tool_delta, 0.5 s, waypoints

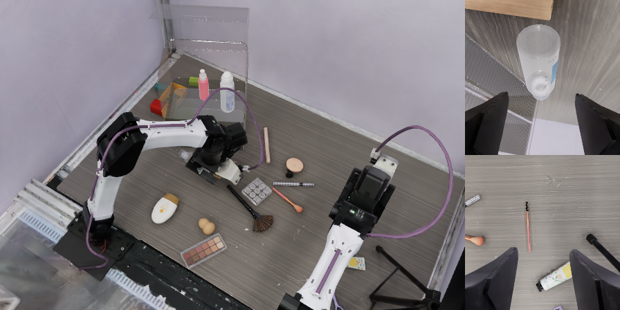R 328 989 506, 40 64 65, 85 -1 -52, 51. L -102 1152 732, -10 96 25, -52 16 -84, 65. Camera 1215, 0 84 54, 100 0 0

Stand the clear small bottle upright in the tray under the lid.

R500500500500500500501 L495498532501501500499
